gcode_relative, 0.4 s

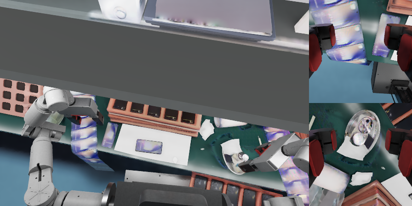R 259 -443 176, 3 -1 -100, -69 73 -3, 106. L 392 436 140, 2 1 -100, 2 -100 -1, 106. Camera 79 54 1171, 41 2 -91, 9 -100 2

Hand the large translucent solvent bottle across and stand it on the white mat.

T1 G91 G1 X-13.6 Y-6.1 Z-16.8 A0.5 B1.3 C-12.3 S106.0
